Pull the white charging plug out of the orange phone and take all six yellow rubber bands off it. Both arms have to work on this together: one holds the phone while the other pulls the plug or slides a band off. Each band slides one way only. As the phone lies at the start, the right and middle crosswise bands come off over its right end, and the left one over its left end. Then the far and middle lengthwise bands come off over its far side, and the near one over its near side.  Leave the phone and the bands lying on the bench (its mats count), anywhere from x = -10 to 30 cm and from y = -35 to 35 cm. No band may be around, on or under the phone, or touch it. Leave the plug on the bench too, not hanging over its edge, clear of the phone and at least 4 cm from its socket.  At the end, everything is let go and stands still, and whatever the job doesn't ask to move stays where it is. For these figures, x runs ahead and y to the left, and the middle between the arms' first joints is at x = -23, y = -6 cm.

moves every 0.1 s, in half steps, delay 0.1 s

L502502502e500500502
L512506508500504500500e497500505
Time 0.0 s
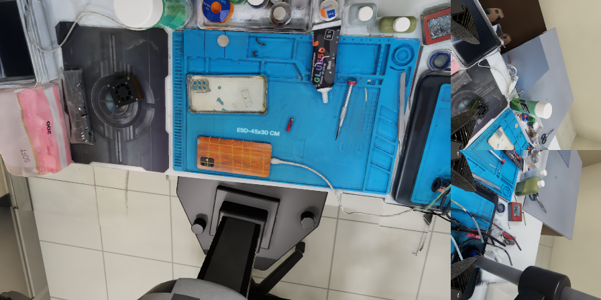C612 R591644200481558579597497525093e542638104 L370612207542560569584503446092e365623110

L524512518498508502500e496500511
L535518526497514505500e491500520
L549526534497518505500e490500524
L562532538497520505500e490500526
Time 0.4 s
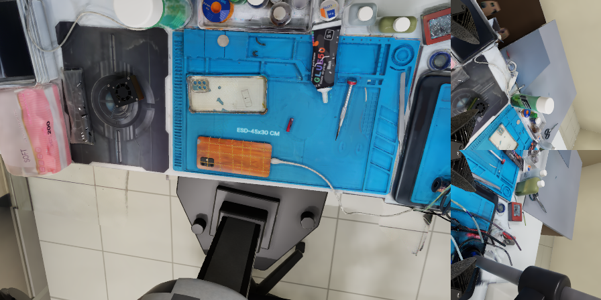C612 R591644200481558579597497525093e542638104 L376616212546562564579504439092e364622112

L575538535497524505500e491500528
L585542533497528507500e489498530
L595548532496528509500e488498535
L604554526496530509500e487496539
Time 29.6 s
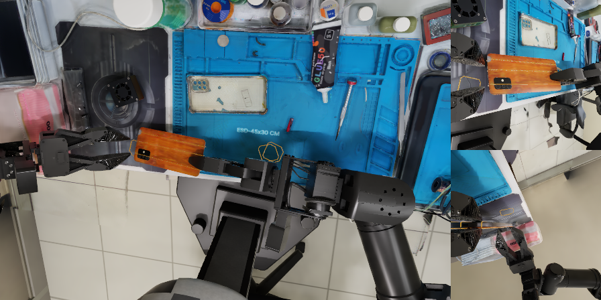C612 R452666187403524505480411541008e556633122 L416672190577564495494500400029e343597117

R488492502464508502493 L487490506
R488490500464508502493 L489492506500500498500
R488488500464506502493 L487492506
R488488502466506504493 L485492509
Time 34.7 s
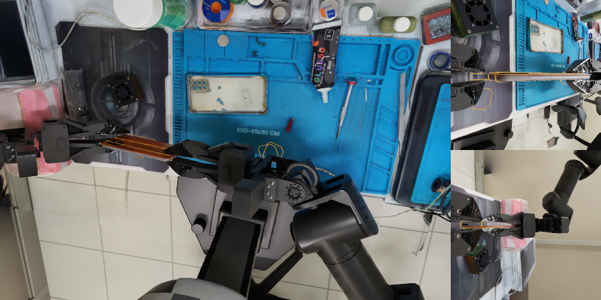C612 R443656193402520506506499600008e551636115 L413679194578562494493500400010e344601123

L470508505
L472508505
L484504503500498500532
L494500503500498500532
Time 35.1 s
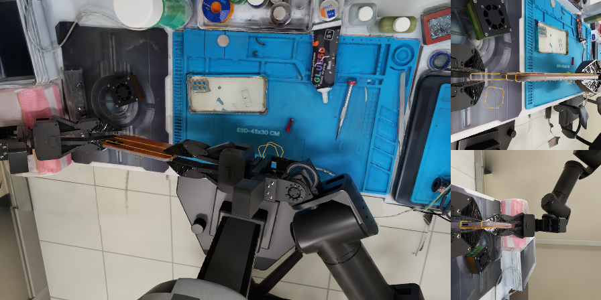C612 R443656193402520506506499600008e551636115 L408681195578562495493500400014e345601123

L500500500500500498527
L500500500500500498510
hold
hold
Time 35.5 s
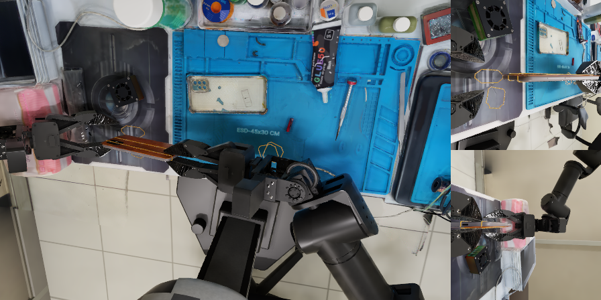C612 R443657193402520506506499600008e551636115 L408681195579561495493500400041e345602123

hold
hold
L516474499
L532448498
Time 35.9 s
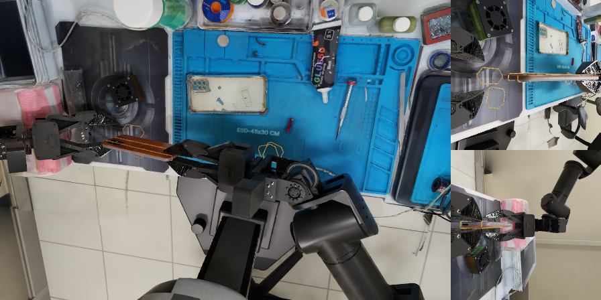C612 R443657193402520506506499600008e551636115 L409679195579561495494499400041e344600122

L540434497
L538436497
L524462498
L508488499
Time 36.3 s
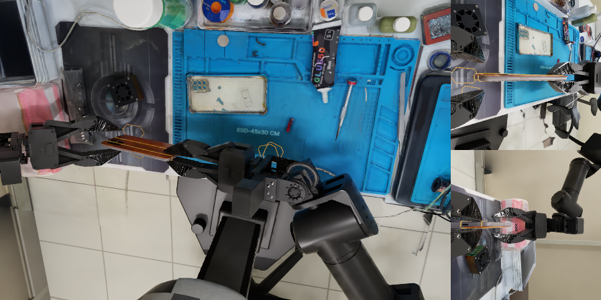C612 R443657193402520506506499600008e551636115 L416668194579561495494500400041e343597120

hold
hold
hold
L500500500500500502460
L500500500500500502460
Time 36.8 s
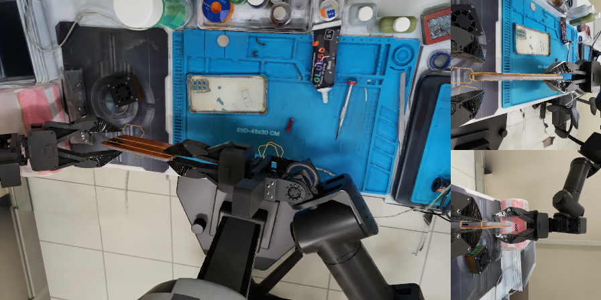C612 R443657193402520506506499600008e551636115 L416668194579561495494500400031e343597120

L500500500500500500469
L500500500500500500489
L500500500500500500490
L500500500500500500490
hold
L502502500
L504506501
L506516501
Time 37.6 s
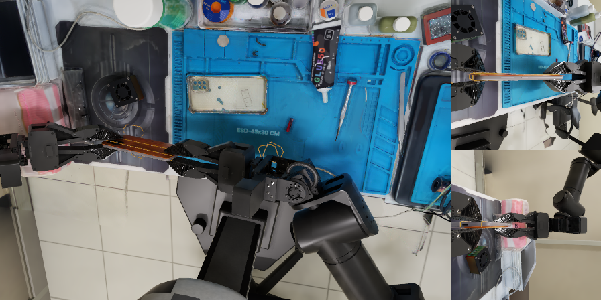C612 R443657193402521506506500600008e551636115 L416668194579562495494500400010e343597120

L506526499
R498498498 L506530497
R498498498 L506528499
L506528499
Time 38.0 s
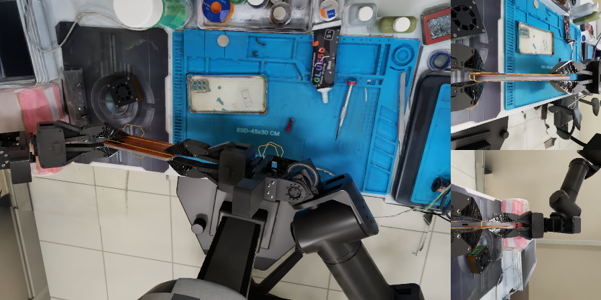C612 R443657193402520506506499600008e551636115 L417673194579561495494500400010e343599122

L506530499
L506532499
L506528501
L504516501500500500532
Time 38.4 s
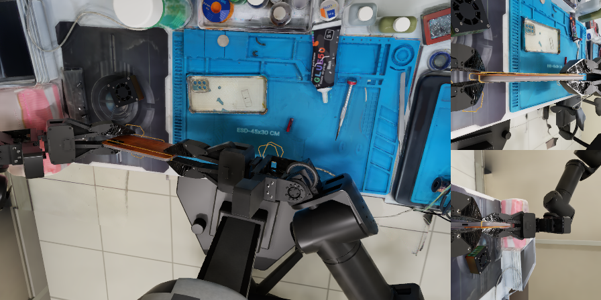C612 R443657193402520506506499600008e551636115 L418679194578562495493500400010e344601123

L502504502500500500532
L502500502502500498527
L500500502500500498510
hold
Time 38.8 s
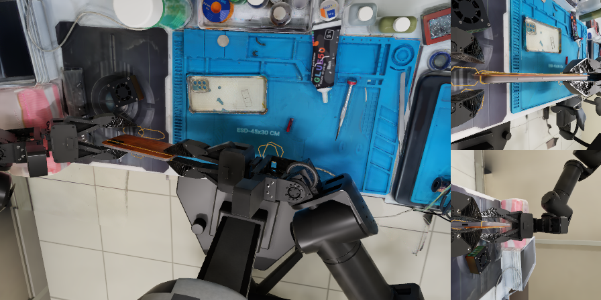C612 R443657193402520506506499600008e551636115 L419680194579561494493500400041e345602124

hold
hold
hold
L494462499
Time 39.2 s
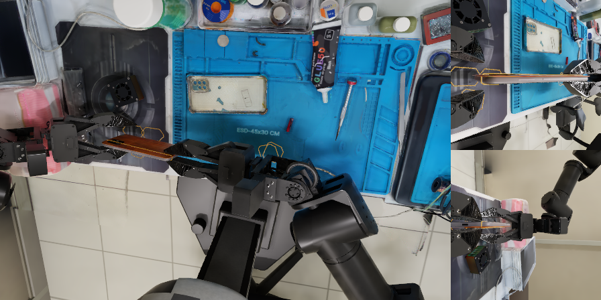C612 R443657193402520506506499600008e551636115 L419680194579561494493500400041e344601123

L486424501
L480406504
L478408502
L486446502
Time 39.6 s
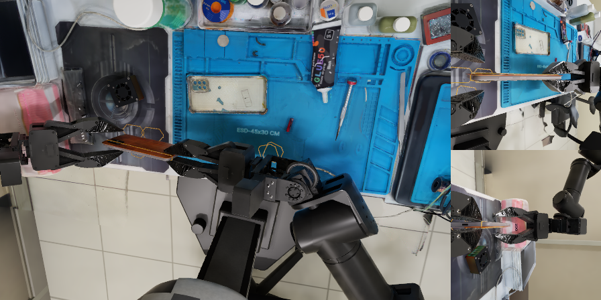C612 R443657193402520506506499600008e551636115 L415663194579561494493499400041e342596120

L494482503
hold
hold
hold
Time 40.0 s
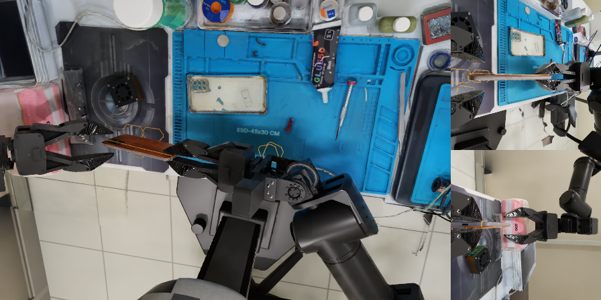C612 R443657193402520506506499600008e551636115 L415661195579561494493500400041e342594119

L502500498500500500460
L502500498500500500460
L500500500500500500469
L500500500502500502489
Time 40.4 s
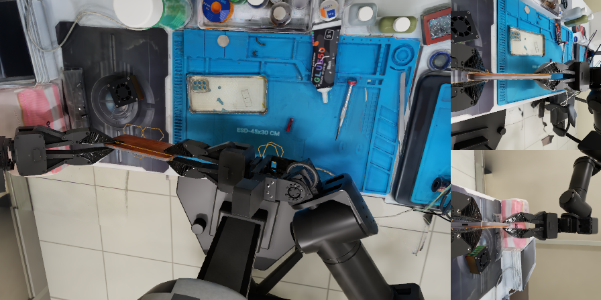C612 R443657193402520506506499600008e551636115 L415661194579561494493499400010e342594118

L500500500502500502490
L500500500500498500490
L500500500500500500490
L498496500
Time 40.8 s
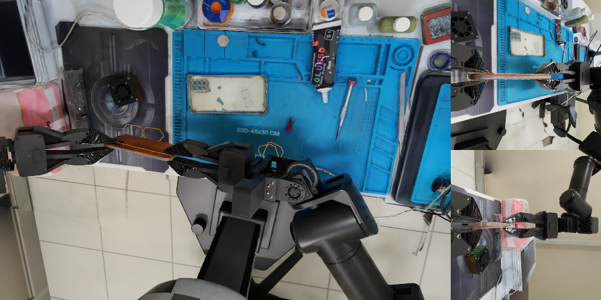C612 R443657193402520506506499600008e551636115 L415661194579561495494500400010e342594118

L498492500
L492462501
L486434501
L490454502
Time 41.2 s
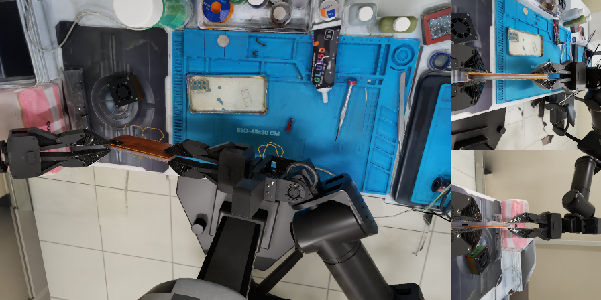C612 R443657193402520506506499600008e551636115 L413654194579561494493499400010e342594117

L496486503
hold
hold
hold
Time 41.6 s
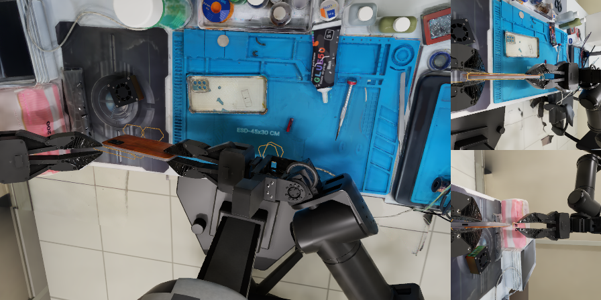C612 R443657193402520506506499600008e552636115 L413652194579562495493500400010e342593115

R509506496516498497493 L496500501
R519512493530494497493 L492500501
R513512492518494499493 L492500501
R512514490520494498493 L492508501
R518512489532492496493 L490518500501498504490
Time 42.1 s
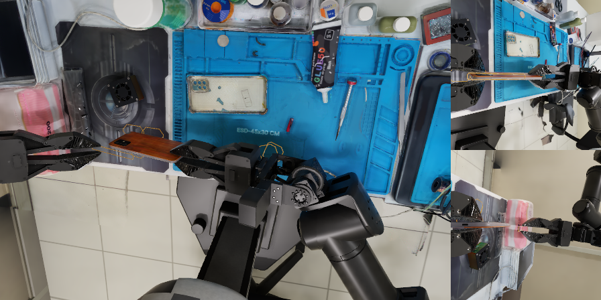C612 R446658192402520506502480598008e554635115 L412653194579562495493500400010e342593115

R515514493518494497493 L492516499
R513512494520494498493 L493514497
R517510491532492498493 L491520496501500504490
R513512496518496497493 L493516497
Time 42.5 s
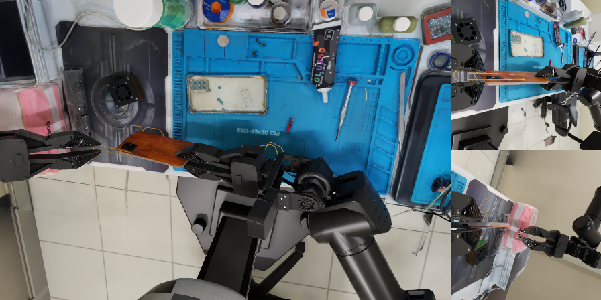C612 R450661190402521505496461592008e555634115 L410656194577564495494500400010e342594115

R515512495520496496493 L495514497
R519510493532492498493 L491520497501500504490
R516512497520494498493 L492516499
R516510499520496498493 L494514499
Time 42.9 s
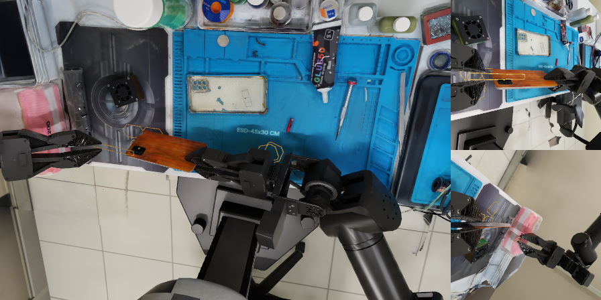C612 R453663188403522504492448585008e557633115 L408659193575565495493500400010e342594114

R519508494532494498493 L489522498501500504490
R516510497520496496493 L492516499
R516510499520496496493 L494514499501500504490
R519510494532492498493 L491520497
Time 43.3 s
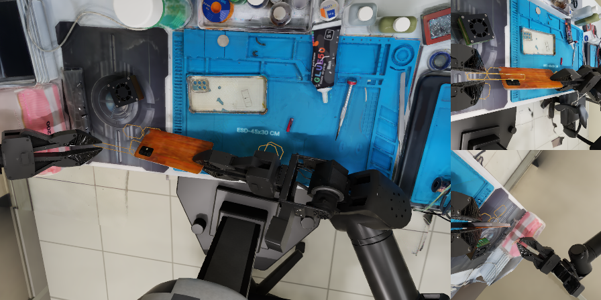C612 R456665187403523504487433573008e558633117 L407662193574567496493501400010e343594114

R516510499520496498493 L493514497
R517508503520496498493 L493516497501500504490
R519508494532492498493 L491520497
R514508501520496498493 L495514497
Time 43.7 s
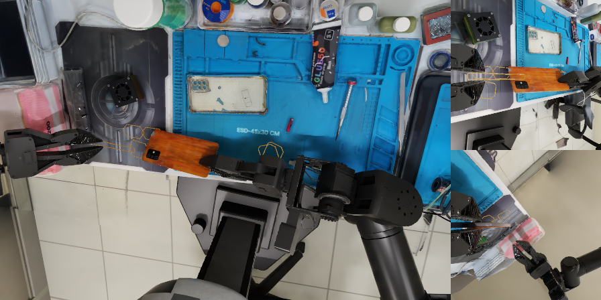C612 R460667185403524504483419557008e559632118 L405666192572569496493501400010e343594114

R514506501520496498493 L491516497499498504490
R517508495532492498493 L490520500
R514506501520496498493 L495514497
R515502503520498498493 L493516497501500504490
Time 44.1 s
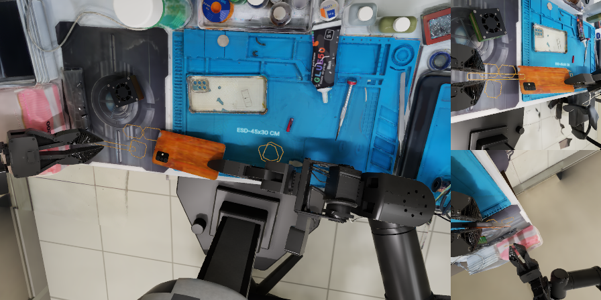C612 R463670184403525504479412543008e559632119 L404669192571570496494500400010e343594114

R519506494532494498493 L492520499
R514504498522496500493 L493514497500500502490
R513502502520496500493 L492514499501500504490
R517506495530492499493 L490518500501500506490
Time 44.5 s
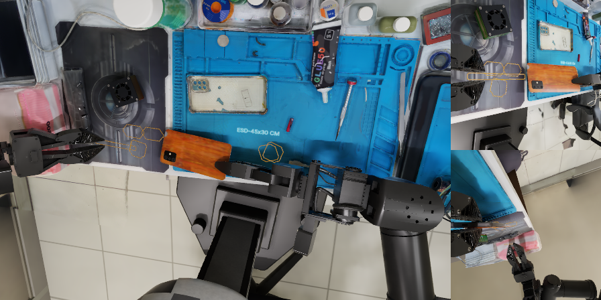C612 R466671183403525504476406524008e559632119 L402672191569572496493501400010e343594114

R514504499520496498493e522490496 L494514499
R514502499522496500493e531484494 L493516497
R518512487532490498493 L491522497501500504490
R511504492520494498493 L494516499
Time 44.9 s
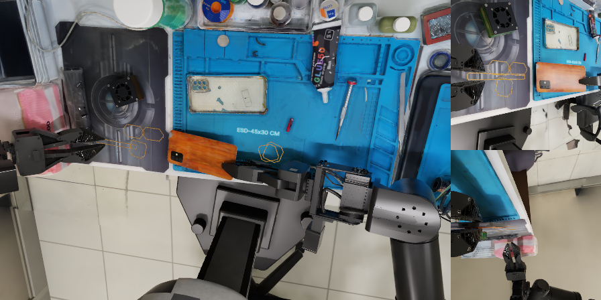C612 R470674182403526505474403504008e562631118 L401676191567574496493501400010e343595114

R502500498 L494512499501500504490
R498502500e519488503 L490520500
R496504499499500486517e521486502 L487524498501500504490
R493502495499498470517 L487524498501500506490
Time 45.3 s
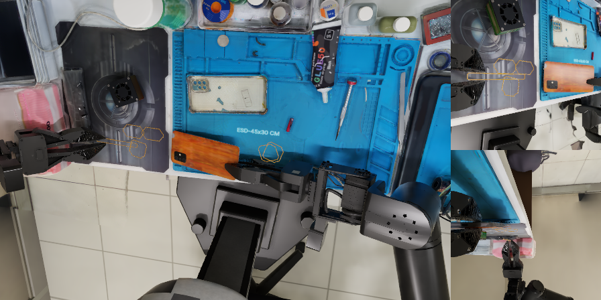C612 R470675182405530505470405502010e564629117 L399679190566575497493501400010e343595114

R493504497500500465522 L494512499501500504532
R498504498498500466513 L498504500500500502532
R501512494498498466513 L498502502502500500527
R502512498500498465509 L500500502502500500510
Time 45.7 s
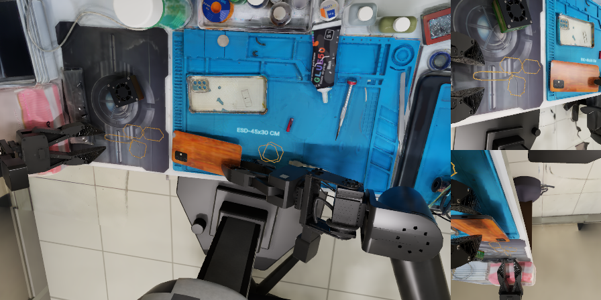C612 R470677182417555505445416503033e566628118 L398681190565576497493502400039e343595114

R504514497498498466508
R505512495498498466500
R515506495500498480500
R519498494
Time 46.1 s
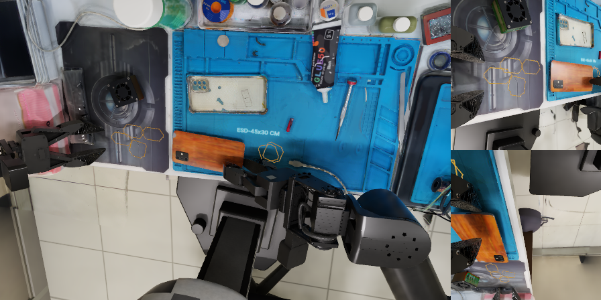C612 R472679181430572504428430504040e567627120 L398681190564576497494502400041e343595114

R526502499
R524470500 L494470501
R524442498 L486440502
R525430502 L481426506
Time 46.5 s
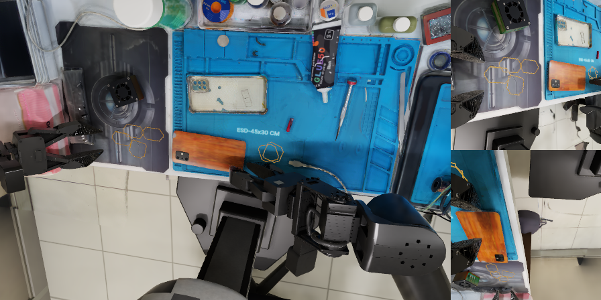C612 R477673181430572503428430504040e571624120 L397675190565576497493502400041e343594112

R527430501 L481426506
R517460503 L489456504
R507490503 L494486503
hold
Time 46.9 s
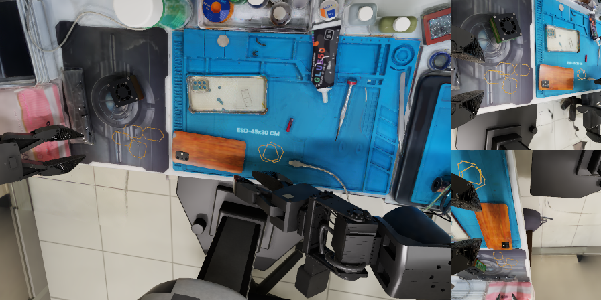C612 R480664181430572504428430503040e575620120 L395666191564577498494502400041e343592109

hold
hold
hold
hold
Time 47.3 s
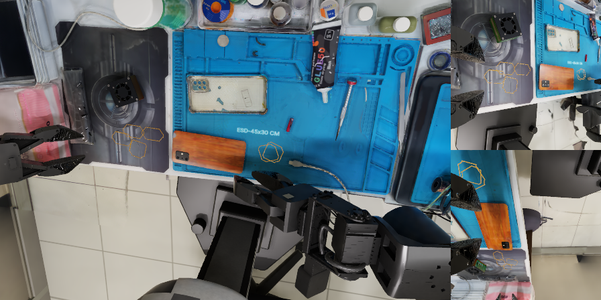C612 R480664181431572504428430503040e575620120 L395666190564576498493502400041e343592109

hold
hold
hold
hold
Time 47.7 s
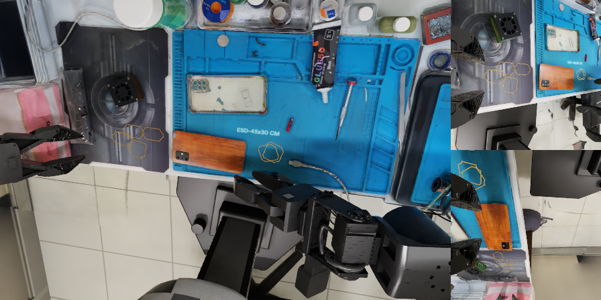C612 R481665181431572504428431503040e575620120 L394666190564576497494502400041e343592109

hold
hold
hold
hold
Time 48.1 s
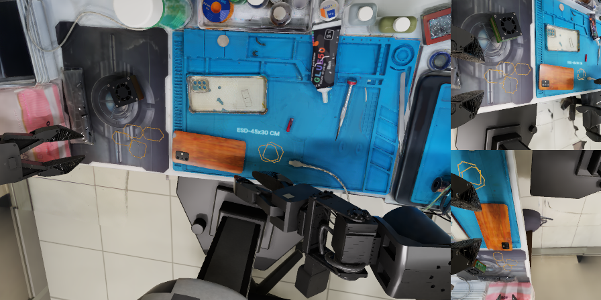C612 R481665181431572504428431504040e575620120 L394666190564576497494502400041e343592109

done
